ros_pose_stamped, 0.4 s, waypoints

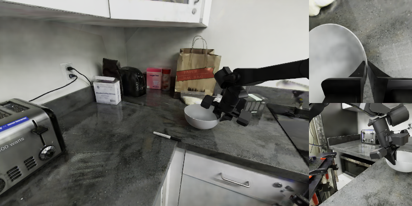R 534 -157 70, 36 -24 -90, -84 -51 -20, 2. Camera 153 331 407, 83 -36 -43, -40 -92 1
pose: {position: {x: 0.5339, y: -0.1574, z: 0.0701}, orientation: {x: 0.840, y: -0.495, z: 0.220, w: 0.013}}
gripper: {position: 0.0022}

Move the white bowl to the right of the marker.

pose: {position: {x: 0.5334, y: -0.1578, z: 0.0605}, orientation: {x: 0.839, y: -0.497, z: 0.220, w: 0.013}}
gripper: {position: 0.0000}
